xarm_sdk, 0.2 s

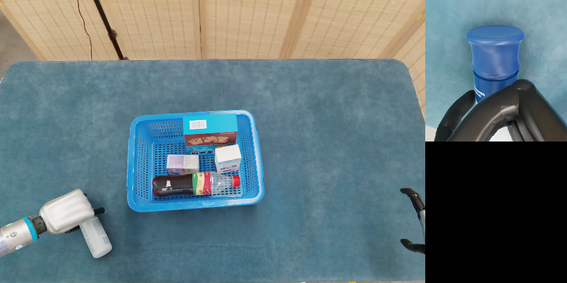R 319 -436 187, 38 44 -82, 89 9 46, 102, tips -42 69 132, -47 155 128, -45 78 79, -57 79 65, -69 78 49. L 320 323 29, -22 -14 -96, 55 -84 0, 47, tips 16 88 123, 34 129 137, 36 77 86, 48 79 70, 62 79 57. Camera 214 -17 842, 39 1 -92, 2 -100 0
right.set_servo_cartesian([318.6, -435.9, 187.0, 150.9, -20.7, 106.8])
right.set_gripper_position(850)
right.move_thumb(-42.1, 68.9, 131.7)
right.move_index(-47.4, 155.0, 127.6)
right.move_middle(-44.8, 78.0, 79.2)
right.move_ring(-56.9, 78.9, 64.6)
right.move_little(-68.9, 78.4, 49.4)
left.set_servo_cartesian([319.6, 322.7, 29.2, -179.8, 15.4, 33.3])
left.set_gripper_position(397)
left.move_thumb(16.2, 87.7, 122.5)
left.move_index(34.2, 128.8, 137.3)
left.move_middle(35.6, 77.4, 86.1)
left.move_ring(47.7, 78.7, 70.0)
left.move_little(62.1, 79.2, 57.2)

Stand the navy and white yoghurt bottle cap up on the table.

left.set_servo_cartesian([321.2, 323.4, 29.0, -180.1, 15.0, 33.3])
left.set_gripper_position(0)
